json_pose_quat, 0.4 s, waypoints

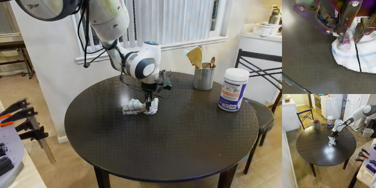R 677 -100 38, 6 14 -99, 72 68 14, 21. Camera 127 -597 506, 63 62 -47, 69 -72 -3
{"arm": {"position": [0.677, -0.100, 0.038], "rotation": [0.002, 0.391, 0.917, 0.075], "gripper": 0.021}}

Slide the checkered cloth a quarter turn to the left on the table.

{"arm": {"position": [0.677, -0.100, 0.042], "rotation": [0.003, 0.394, 0.916, 0.075], "gripper": 0.052}}
